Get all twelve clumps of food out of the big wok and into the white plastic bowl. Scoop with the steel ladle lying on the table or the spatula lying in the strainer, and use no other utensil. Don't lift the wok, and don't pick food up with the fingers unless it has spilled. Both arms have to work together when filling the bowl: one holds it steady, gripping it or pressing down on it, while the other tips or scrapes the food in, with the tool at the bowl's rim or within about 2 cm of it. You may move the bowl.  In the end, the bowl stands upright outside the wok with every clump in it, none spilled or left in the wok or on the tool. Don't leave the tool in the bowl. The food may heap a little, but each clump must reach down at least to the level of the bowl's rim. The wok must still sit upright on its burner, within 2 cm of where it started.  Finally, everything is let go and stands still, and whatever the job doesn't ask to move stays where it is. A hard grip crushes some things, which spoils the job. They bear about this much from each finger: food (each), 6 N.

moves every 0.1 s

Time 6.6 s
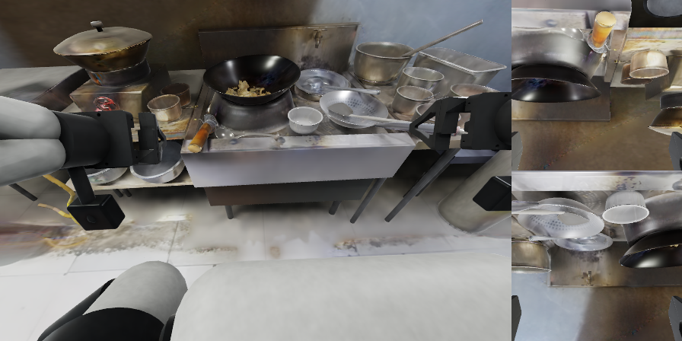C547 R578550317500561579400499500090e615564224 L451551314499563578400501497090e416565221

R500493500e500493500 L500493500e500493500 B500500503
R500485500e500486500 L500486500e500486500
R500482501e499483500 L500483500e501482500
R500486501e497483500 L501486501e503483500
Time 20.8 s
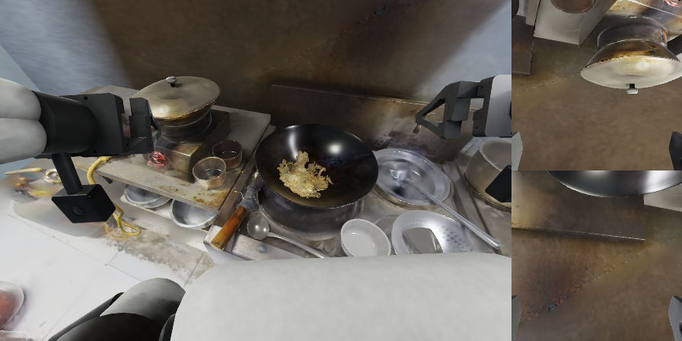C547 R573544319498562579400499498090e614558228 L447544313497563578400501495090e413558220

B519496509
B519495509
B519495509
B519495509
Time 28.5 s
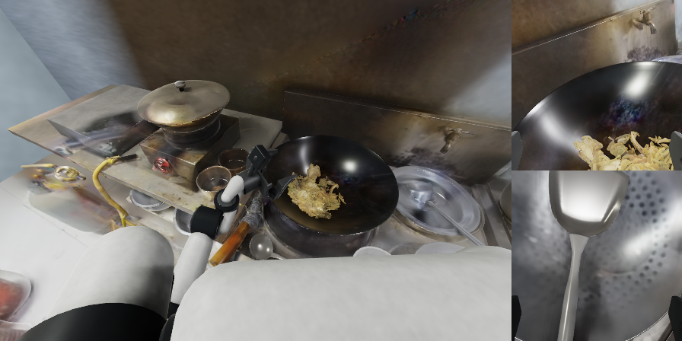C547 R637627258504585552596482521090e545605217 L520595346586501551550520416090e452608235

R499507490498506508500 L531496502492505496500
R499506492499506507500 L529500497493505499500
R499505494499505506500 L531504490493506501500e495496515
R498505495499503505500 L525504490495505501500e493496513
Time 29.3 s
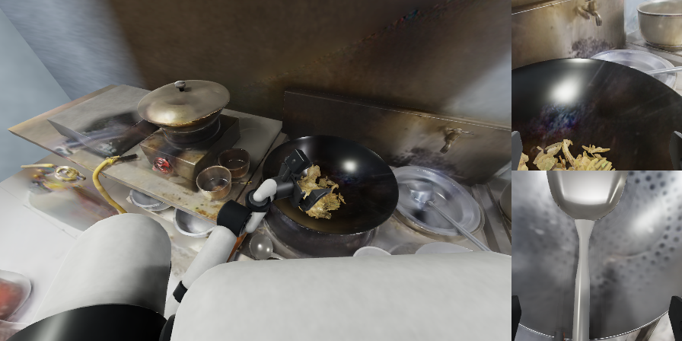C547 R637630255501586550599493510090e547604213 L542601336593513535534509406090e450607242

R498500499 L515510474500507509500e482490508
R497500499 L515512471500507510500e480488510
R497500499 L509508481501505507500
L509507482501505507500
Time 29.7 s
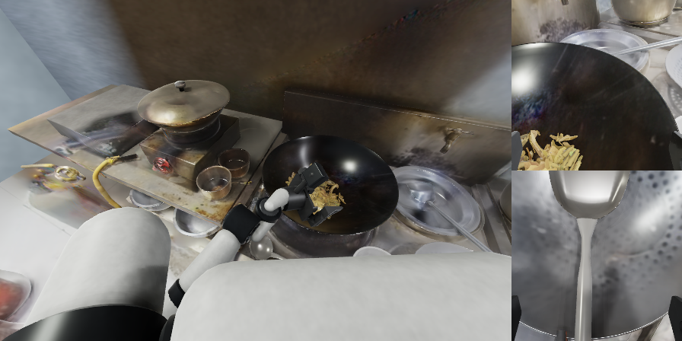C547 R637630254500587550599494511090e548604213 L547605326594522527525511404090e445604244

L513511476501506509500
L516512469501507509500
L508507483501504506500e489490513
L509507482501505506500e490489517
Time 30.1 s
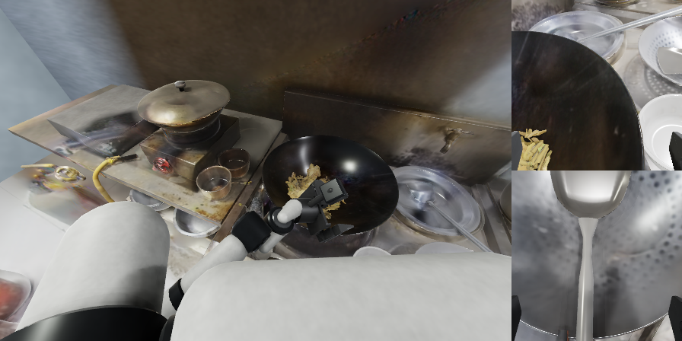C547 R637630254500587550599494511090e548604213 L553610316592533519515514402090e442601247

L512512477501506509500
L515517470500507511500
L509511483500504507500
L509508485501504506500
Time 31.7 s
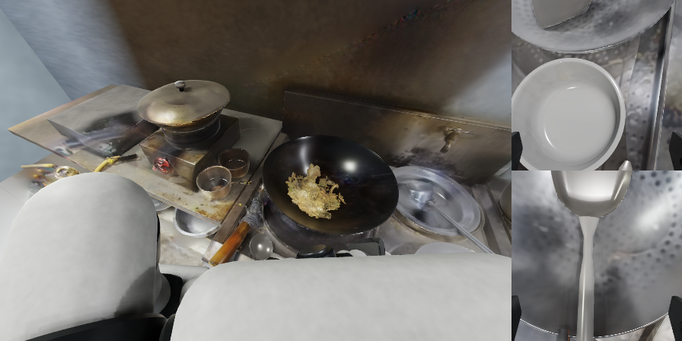C547 R637630254499587550599495511090e548603211 L573629281573569494480513403090e454599266

L507504489500503503500
L506504489500503503500
L504503493500502503500
L504502493500502503500
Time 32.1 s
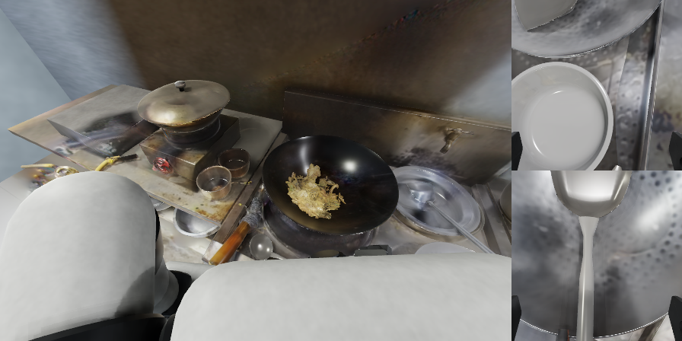C547 R637630254499587550599495511090e548603211 L575631277570571492477512403090e457599267

L503502494
L503502494500502502500
L502503494500502502500
L503502494500502502500
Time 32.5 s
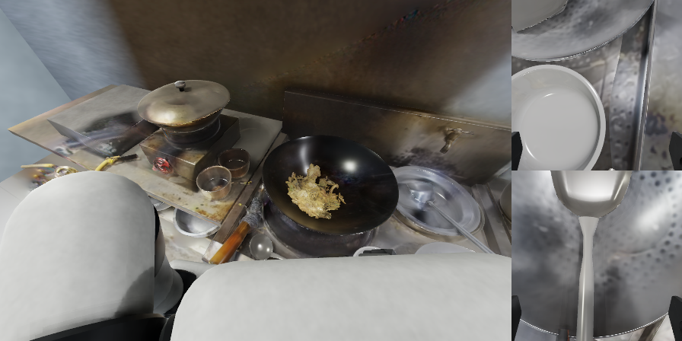C547 R637630254499587550599495511090e548603211 L576632275568573491475511404090e459599268

L502501497
hold
hold
hold
R499505499500500500492 L501506500500501501493
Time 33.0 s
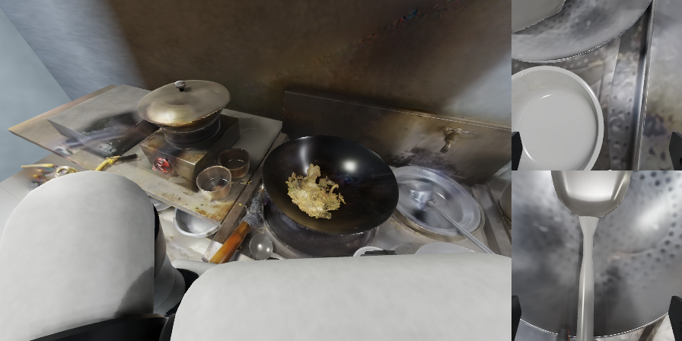C547 R637631254499587550599495511088e548603211 L576632275567573490474511404088e460600268

R499511498500500500492 L504512500500501501493
R498522495500500500473 L508523501500500500474
R498530491499501501478 L512528502500500499478
R498524491499502501489 L509522503500499499489
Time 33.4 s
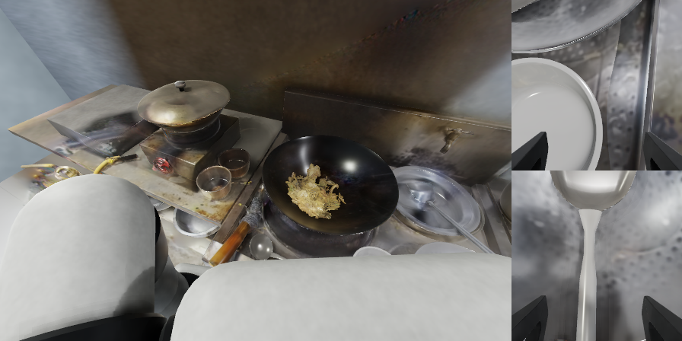C547 R636639253499587550599495511057e546603211 L578643275566575489473510404058e462601266

R499521494499501500484e495503509 L509521503500499499481
R499526495499500500484e495505512 L513524504501499498481
R498523498500501501491 L509522503500499500490
R499516502 L507517500500500500496
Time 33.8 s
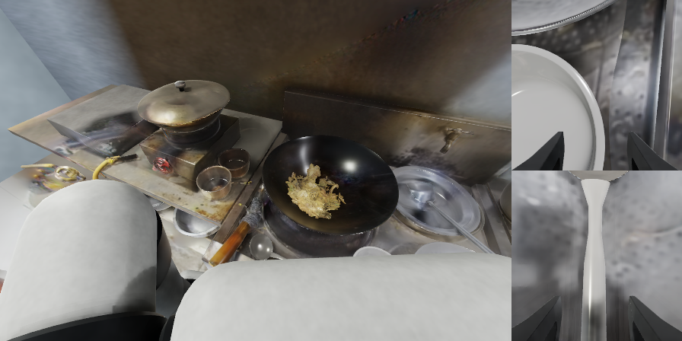C547 R636648250499588548599496510040e545605214 L581653275565575489473510404037e465603264

R501515504 L510515502
R500518505 L508518502
R500515505e499505514 L506517501
R500510504e499505515 L506509501
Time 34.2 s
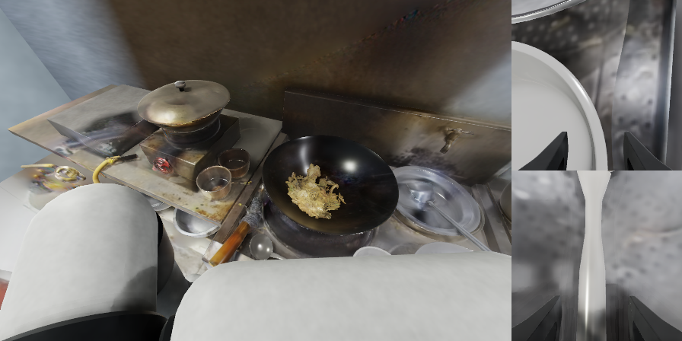C547 R636654252500588548599495510040e545605215 L583660275565575489473510404034e468604263

R499507505 L505504502
R499503501 L504500502
L503499502
R500500502500500500460 L502498503500499498467
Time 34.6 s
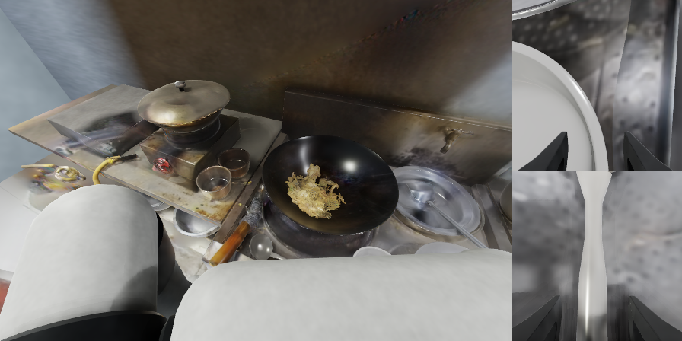C547 R636655252500587548599495510033e545606217 L584661275566574489473511404026e469604262

R500500502500500500460 L502498503500499498467
R500499502500500500475 L501499502500499499482
R499499501500500500485 L501499500500500500494
R499499501500500500485 L500499500500500500494
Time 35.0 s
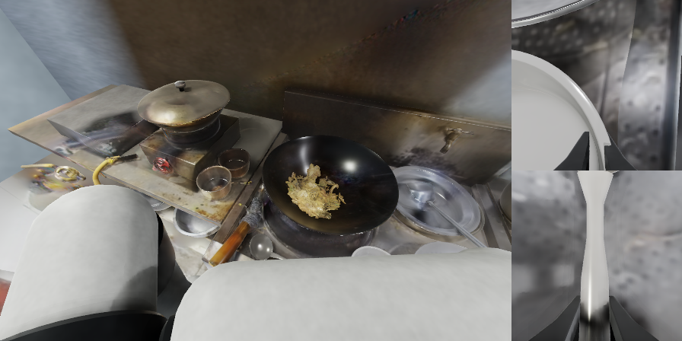C547 R636655252500587548599495509016e544606218 L585660276567574490473511404008e469604262

R499500500500500500485 L499500500500500500494
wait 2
R500496500 L500498501
R500496500e501498496 L500498501e500500497
R500495500 L500496501
R501484500 L498491501
R500475500 L498486502
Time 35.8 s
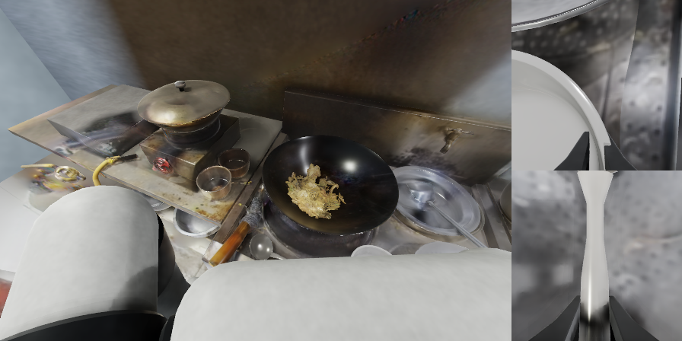C547 R636652253500587549599495509016e544606218 L585659277567573491474512404008e468604262

R500467500 L496479502
R499467500 L494475500
R500476500 L494477498
R500487500 L494484497
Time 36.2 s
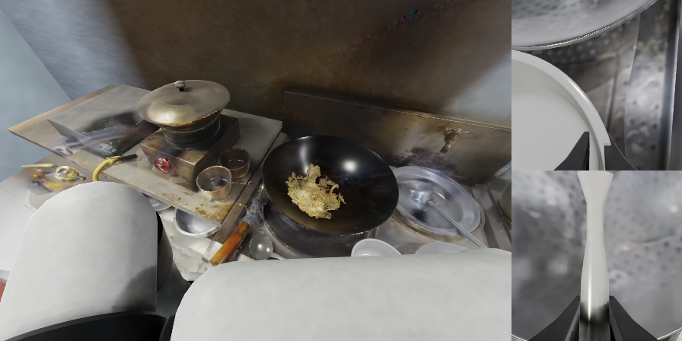C547 R636643252500587549599495509016e544606217 L583650278568573492475513404008e466603263

R499493500 L494489496
R500492500 L495491495
R500493501 L496491496
R500494500 L497493497
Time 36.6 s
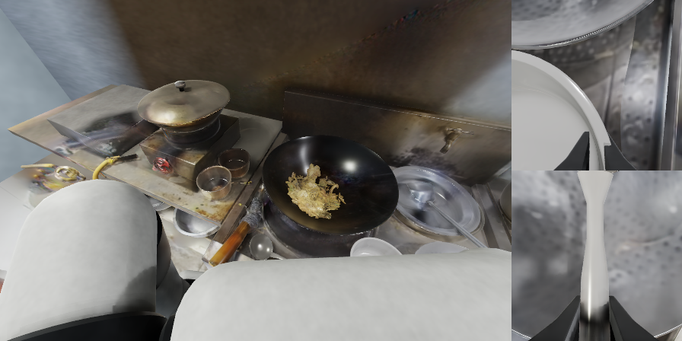C547 R636641252500587549600495508016e544606217 L581647277567573492474513404008e464602264

R500495501 L497493496
R500495501 L497492496
R500496501 L496492495
R500496500 L498494496
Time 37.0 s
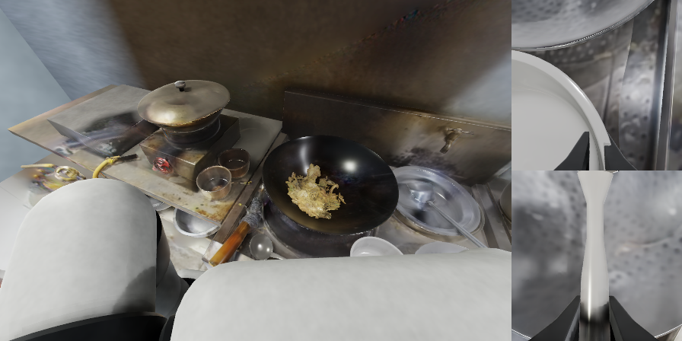C547 R636641253500587549599495509016e544606217 L580645277567573492474513404008e463602264

R500497500 L499497496
R500498499 L499498497
L499498497
L499498497
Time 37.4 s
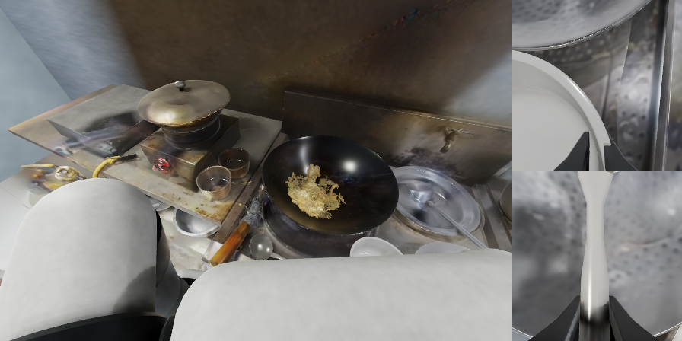C547 R636640252500587549599495509016e544605217 L580645277567573491474512404008e463602265

L500498498
L500498499
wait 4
R500498502 L494498499500502501494
R500498503 L488497498500504501494
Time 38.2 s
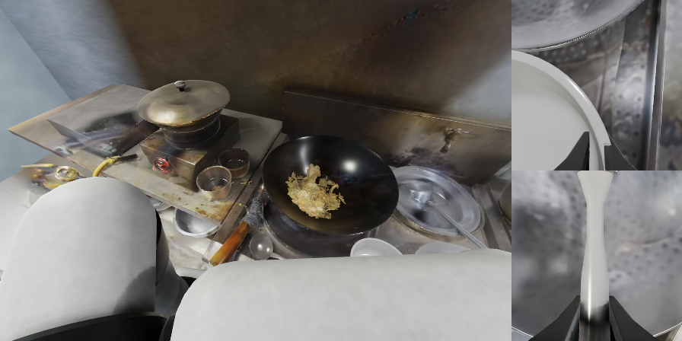C547 R636640252500587549599495509016e544605217 L579644276567574490473511405008e463602265

R498494511500498502490 L476495498501507502494
R496491518500497503490 L467494497502510503494
R497492517500497502490 L473495498502508502494
R497491522501496502490 L472497501501507501494
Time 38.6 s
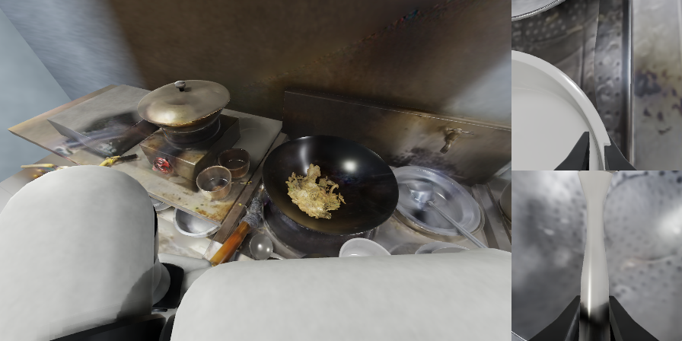C547 R634637258495587549599499512016e547605215 L568642274563576483461512408008e452595270

R495489525501496504490 L468496499500507501494
R493485530501494504490 L461496502501508502494
R496490518500496502490 L474498502501506501494
R495491519500496502490 L474499502501504500494
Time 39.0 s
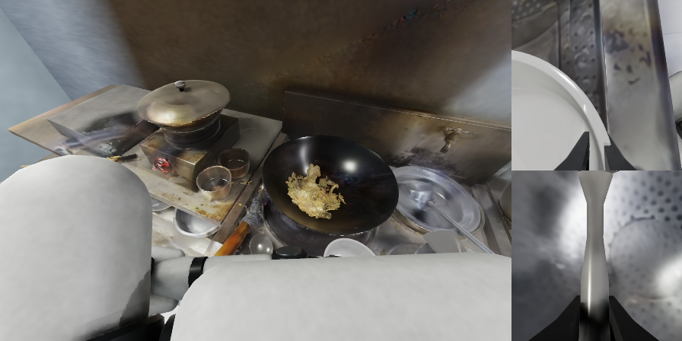C547 R632632267489586549598503517016e553603210 L556641274560577478453511412008e440588272

R493490525500496504490 L470497502500505500494
R492486532500494504490 L461498505501505501494
R495489523500495502490 L472500507501503501494e477481496
R495490521500496503490 L473499507501503500494
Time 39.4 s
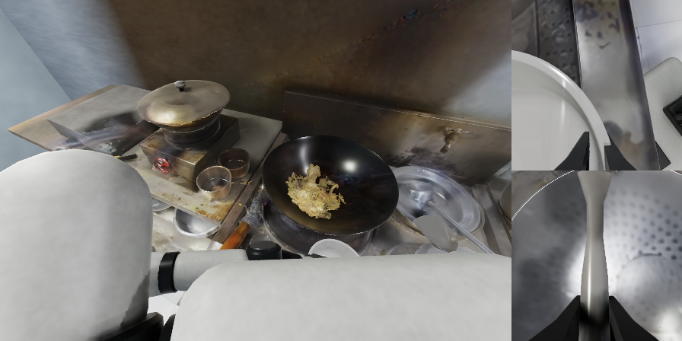C547 R629628277482585549597508523016e562601207 L544640274558577474447511416008e430579270

R493490525500496504490 L470497507500505499494
R492487532501494504490 L462498508500505500494
R494490523501495502490 L473501510
R495489524501496502490e527490498 L475498509500502501494
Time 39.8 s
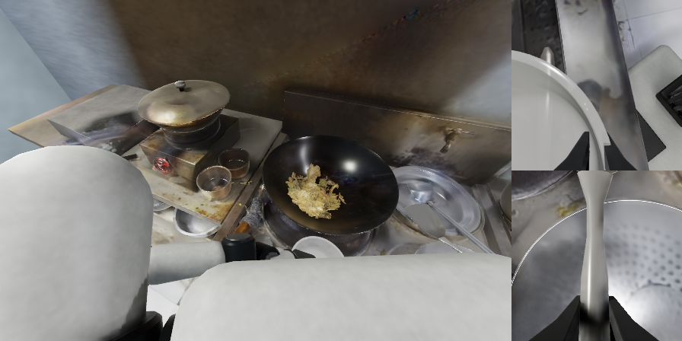C547 R626624286474584547595514529016e571599207 L532640275556577470443510419008e422570268

R493487530501496504490e533488501 L473495512500504500494
R495486534500494503490 L464498518501503501494
R499491523501496502490 L474500513
R498489524502497502490 L475500511499502501494
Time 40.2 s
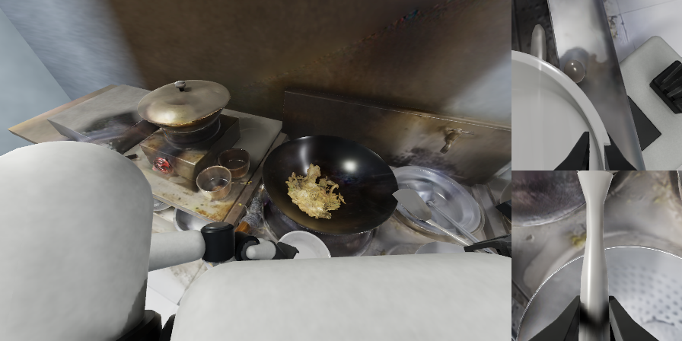C547 R623620296467583545592518535016e582595209 L522638279555577468440510421008e417561267

R495488528501497504490e530487508 L472498516499503500494e492476501
R493485535501495504490e537483511 L464500523500502502494e491473500
R499490525500496500490 L472501518
R499491524501497501490 L477498517500501502494
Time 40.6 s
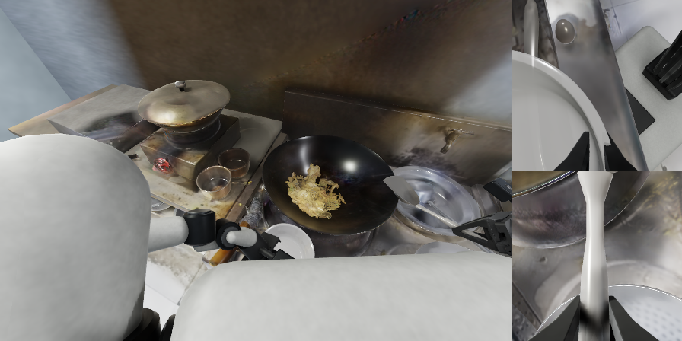C547 R619616306459580543588523541016e593591214 L511638285553577465437508423008e414554266

R497489529501497503490 L474497519499502502494
R495484537502496504490e531483522 L468498527500502504494
R497486526502497502490e525483513 L476499519500501503494
R500490524501498500490 L482497519499501503494
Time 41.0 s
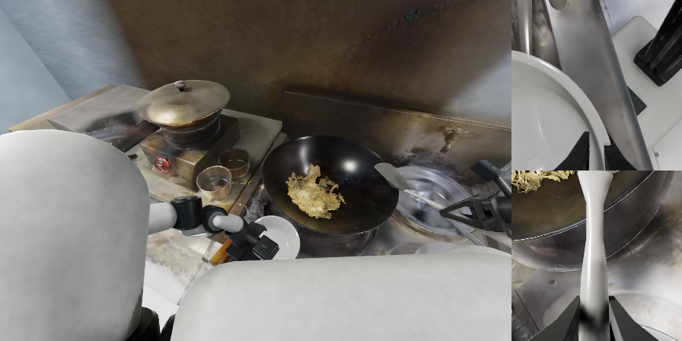C547 R615612316452577541584528546016e601586221 L502636292549578462435504424008e413550267

R498490529501497502490 L479495525498502504494
R495486537502496503490 L474495533498502505494
R498485527502497501490e518485519 L485495523499501503494
R499486527502498501490e518482518 L489496522500501503494
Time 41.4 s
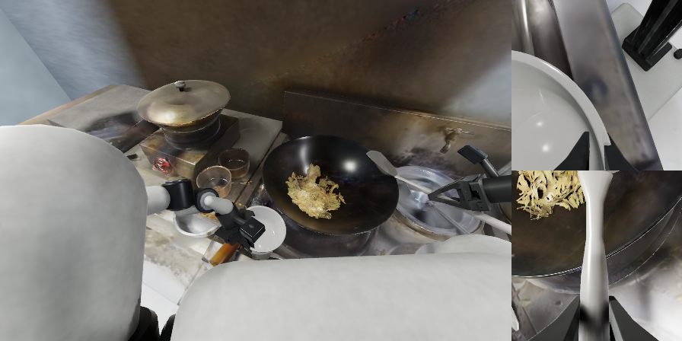C547 R612609327446574539580532551016e607583230 L493635301544580459434497425008e413548269

R499488531501497502490 L487496528499501505494
R495487536501496503490 L482495537500501506494e504507508
R499485527503498501490 L490495525501501503494e502506504
R499484528503498500490 L494498522501500503494
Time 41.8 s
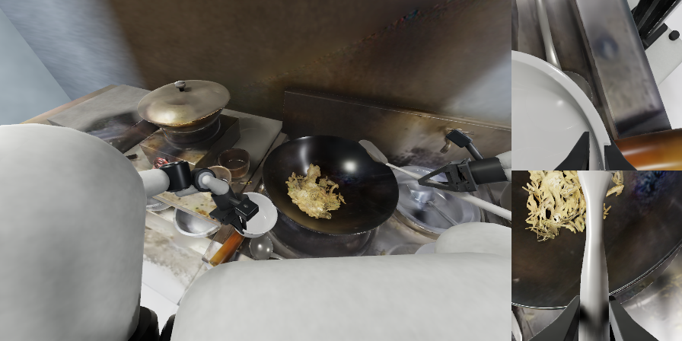C547 R609605337440572536576536555016e613578239 L487633312537583458433493426008e415549272

R496487532502497502490e514480526 L493501524499500505494
R494485537502495503490e515475531 L491497537501500506494
R500483528503497500490 L495495529502500504494
R499483529504498501490 L497496526503500504494
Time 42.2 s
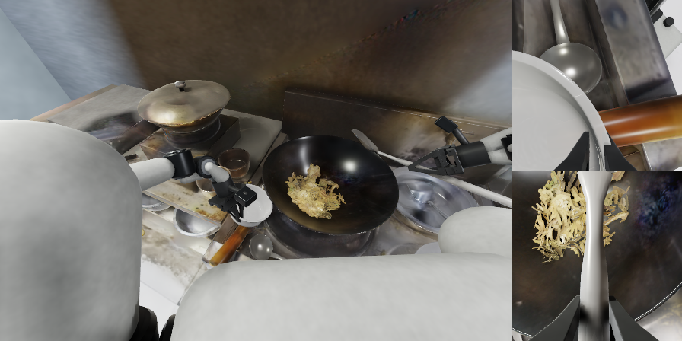C547 R606602347434568532570540559016e617571249 L484632322532585458433488427008e418552277

R495485534503497503490 L495498531503500506494
R494484538503496503490 L493499539503500507494
R499480530504498500490 L496496530503500504494
R500479528504497498490 L499497528503501505494
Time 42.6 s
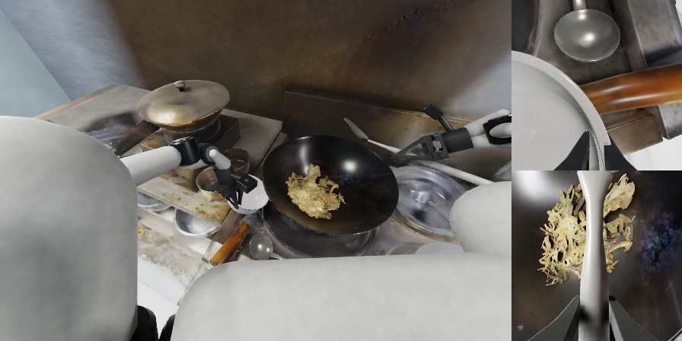C547 R602599356429565528565543563016e619564258 L482632332525588460434485426008e423554281

R496484529502495499490 L497498533503502507494
R496486528501495499490 L499496536503502506494
R498480523501493495490e498470526 L501494534504503506494e521493522
R497480518500489492490 L502497531504504507494e524490523
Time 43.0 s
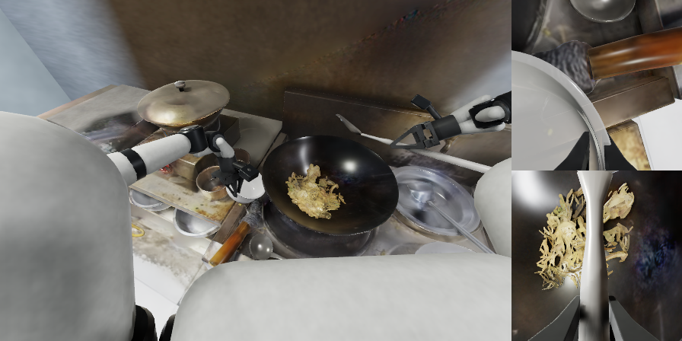C547 R600598364430568519560543567016e618555268 L480632344514591461434480427008e429554288

R497484510498487488490 L503496525504504506494
R499484506498488486490 L504496517503503503494
R493485505498487486490 L502498507
R491488504497487486490 L499500504e506487506
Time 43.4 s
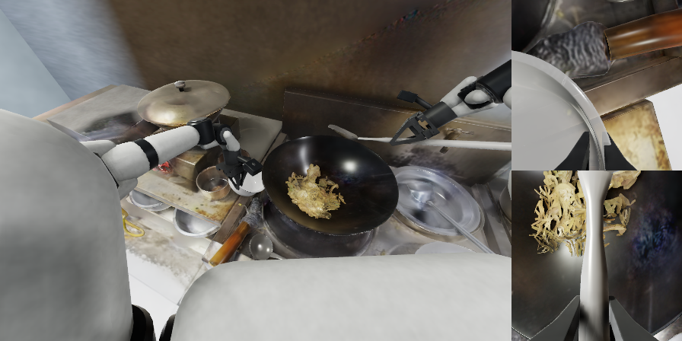C547 R599596364442582503555536575016e616546275 L482631349509593463433478429008e434552293

R488489505497487486490e491474517 L499500502e507484506
R487488507497487486490e489473518 L500497505
R486485510498487485490 L502495506
R483483511498486485490 L502499503
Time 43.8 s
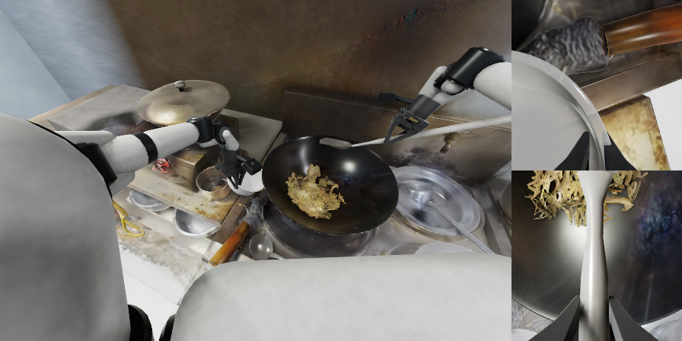C547 R594595364461591488548531582016e612539282 L481630349509593464433478429008e435548294

R480489508497486486490 Le506489504
R480493507497487487490e482478519 Le507487505
R492496504501487487490e489478509 L499497502
R503495505505486488490 L500495504
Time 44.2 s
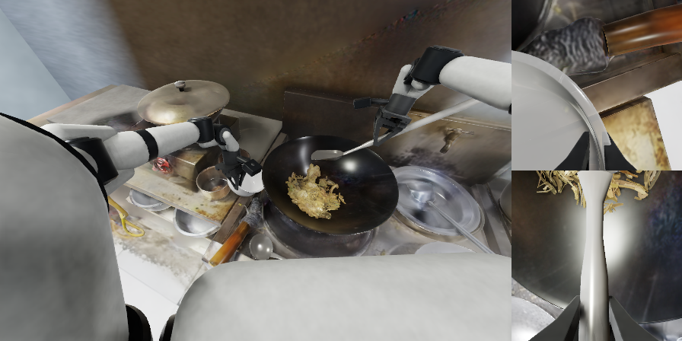C547 R588596363480596478536528589016e607533286 L481631349509593464433478429008e436546295

R518500501510485489490
R529508493511486490490
R533511489511488492490e514485473 Le506489504
R529513488508490494490e511486477 Le507488504
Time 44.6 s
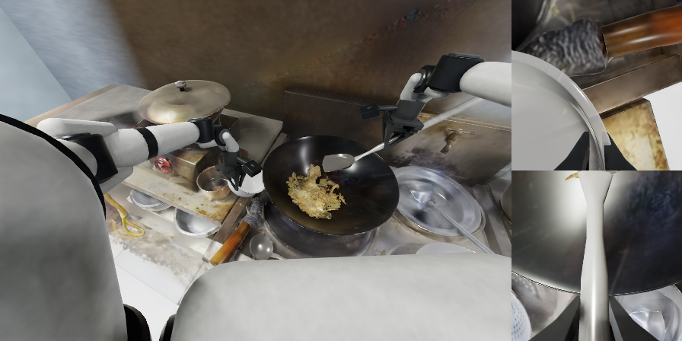C547 R596600362494599489520512597016e611529280 L480632350509593463433478429008e436545296

R522507492507492495490 L500497502
R513498501507494496490 L502497502
R510502499505495497490
R509504498505495497490
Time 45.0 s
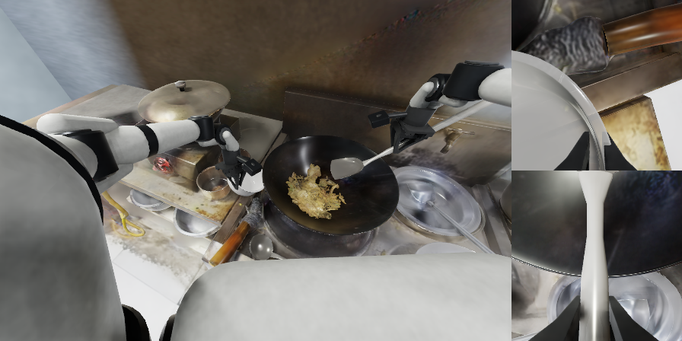C547 R602600360499600496512504599016e613527275 L480631351509593464433479429008e437543297

R510504497504495497490
R509503498504496498490 Le506492503
R508501500504496498490 Le506491503
R506501500503497498490 L500498502
